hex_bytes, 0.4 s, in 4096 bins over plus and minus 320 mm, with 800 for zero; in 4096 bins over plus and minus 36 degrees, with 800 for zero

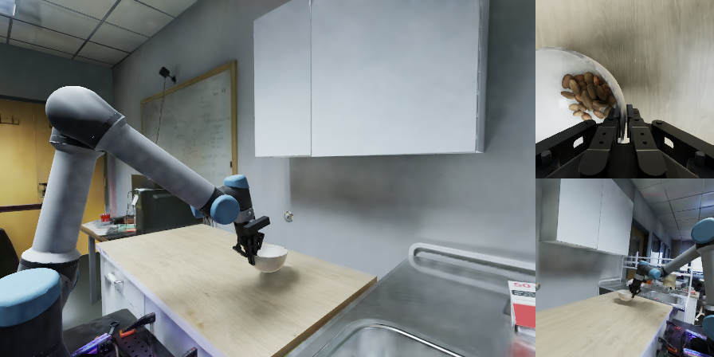R -52 332 895, 18 97 17, -72 25 -65, 6. Camera 579, 0 5 100, 100 0 0

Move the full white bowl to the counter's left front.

7BE7FA7EF8147F27C1FF6
